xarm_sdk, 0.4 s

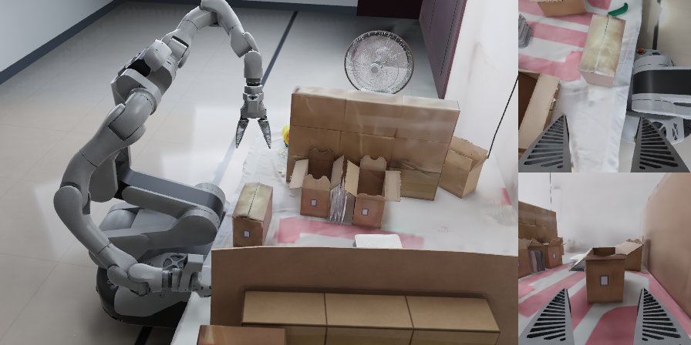R 379 -436 102, 97 22 -14, 22 -98 0, 119. L 331 142 251, 3 -31 -95, -100 -9 0, 119. Camera 535 -1546 1286, -9 82 -56, 99 11 0
right.set_servo_cartesian([378.6, -436.0, 102.4, -179.3, -82.2, 12.0])
right.set_gripper_position(840)
left.set_servo_cartesian([330.8, 141.6, 251.2, -179.8, -18.0, -84.9])
left.set_gripper_position(841)

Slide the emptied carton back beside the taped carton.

right.set_servo_cartesian([392.1, -435.1, 100.2, -180.0, -83.9, 12.4])
right.set_gripper_position(850)
left.set_servo_cartesian([330.9, 141.7, 251.3, -179.7, -18.0, -84.9])
left.set_gripper_position(850)
